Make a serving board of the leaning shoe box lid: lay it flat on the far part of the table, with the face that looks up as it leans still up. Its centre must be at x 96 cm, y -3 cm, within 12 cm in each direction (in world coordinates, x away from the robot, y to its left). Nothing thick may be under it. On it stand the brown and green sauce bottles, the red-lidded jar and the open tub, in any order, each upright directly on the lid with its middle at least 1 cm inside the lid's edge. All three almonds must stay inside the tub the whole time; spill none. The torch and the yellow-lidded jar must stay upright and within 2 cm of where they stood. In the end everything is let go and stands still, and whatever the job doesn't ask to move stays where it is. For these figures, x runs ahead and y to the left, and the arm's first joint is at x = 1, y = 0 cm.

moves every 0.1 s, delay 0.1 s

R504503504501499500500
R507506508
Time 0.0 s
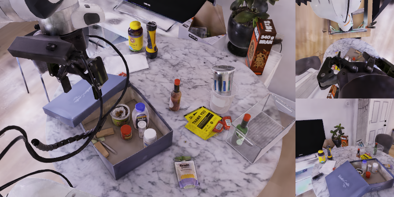C549 R463631366511596476412521542088e439578266

R517514521503496501500
R527521532505494501500
R541530546507492502494
R550537554508490502494
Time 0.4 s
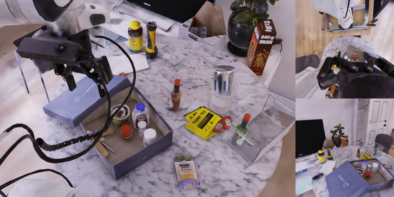C549 R467635372511597479410519540088e441577269

R555541560508489503492
R557543562508488503500
R557543564509488502493
R557543565509488502500
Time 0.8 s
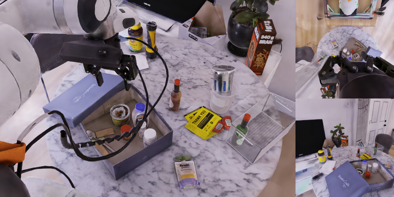C549 R481647388510599490406513532078e446572279

R556543564509488502493
R556542565509487502500
R557541566509487501494
R558539568509487501500
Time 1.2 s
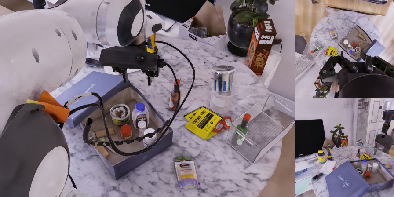C549 R497661406507600501403507522071e454568294

R558539570509488502492
R558539571509488503500
R558540573510488503493
R559540574510488503500
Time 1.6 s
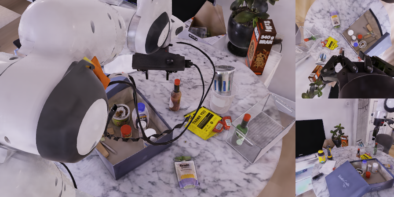C549 R512673423505599511401504511063e463568313

R556544573510488503495
R554546571509489502500
R543550561508491501500
R533552552506494501500
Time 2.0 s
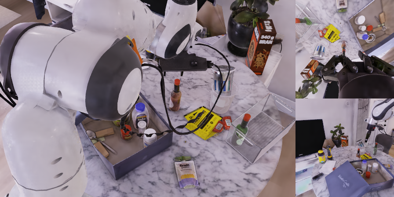C549 R527686441500598519400500500058e473574332

R520542538504496501500
R512531529504498500500
R507514521504498500500
R506502515503499500500
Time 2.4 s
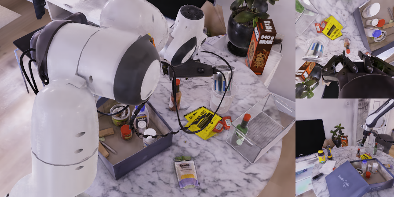C549 R532701449499598521400500496058e480582345

R505495511503499500500
R505493509503499500500
R505494507
R504495506
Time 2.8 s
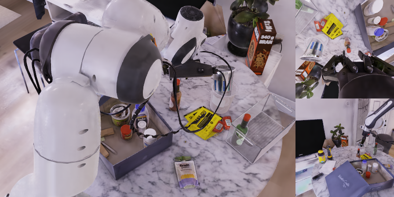C549 R532702451499598522400500496058e481583346

R504497505
R502498503
R501500502
hold
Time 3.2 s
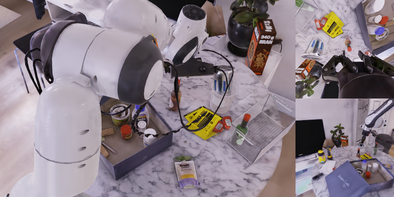C549 R533700452498597524400500495058e481583346

hold
hold
hold
hold
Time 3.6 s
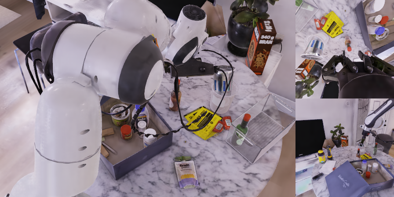C549 R533701452498597524400499495058e482584346

hold
R500504502
R500508504
R499519509
R499529513
R499538515
R499543516
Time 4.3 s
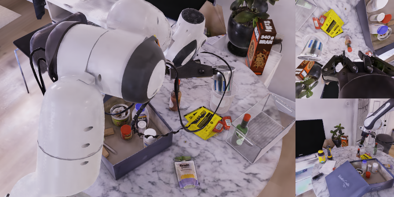C549 R533706454498597524400500495058e483586349

R500543515
R501540514
R501530512
R501522510
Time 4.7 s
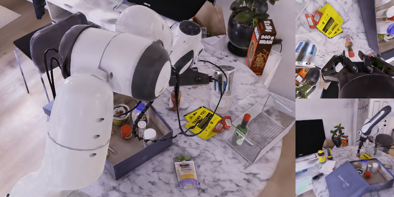C549 R533718457498597524400499495058e486592355

R501511507
R500504505
R500500503500500500460
R499498502500500500460
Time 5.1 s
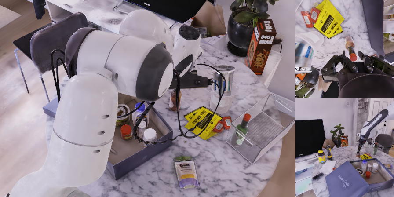C549 R533723459498597524400499496056e487596358

R499499501500500500460
R498500500500500500460
R498500499500500500467
R499501499500500500475
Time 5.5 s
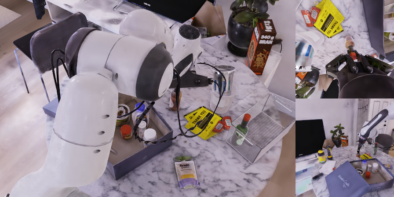C549 R533722460498597524400500496026e487596358

R499500499500500500475
R499500499500500500475
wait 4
R499496499
R499492499
R499492499
R500492498
R500493498
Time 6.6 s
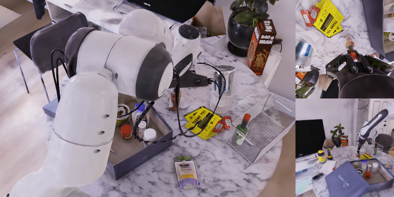C549 R533722460498597524400499495026e487596358

R501492498
R501492498
R501492498
R501493498
R501493498
R501494497
R500496497
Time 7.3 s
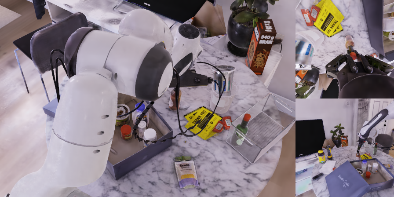C549 R533721460499597525400500495026e487596358

R499498496
R499500496
R499501497
hold
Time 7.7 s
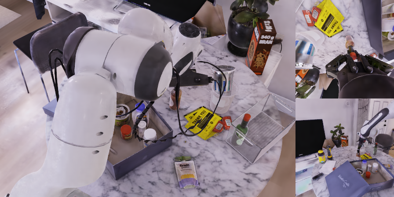C549 R533720460499597525400500495026e487595357

hold
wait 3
R500494501
R500487501
R494478504
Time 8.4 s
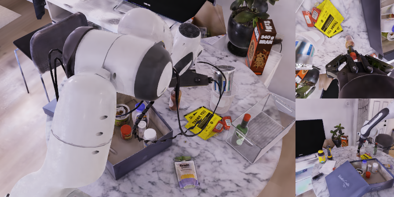C549 R533720459498597524400499495026e486594357

R488470508
R471475517
R457482524
R444492532
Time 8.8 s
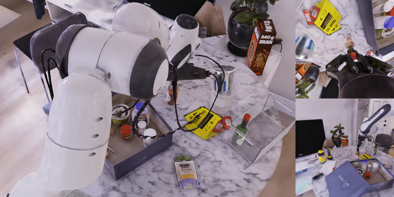C549 R528713462497597525400499496026e483592355

R437498537
R445506535
R455511533
R476525526
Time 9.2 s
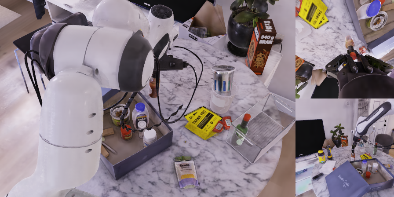C549 R508710471497597524400498495026e477591357

R492537520
R504539516
R510536516501501497490
R510524516502501497490
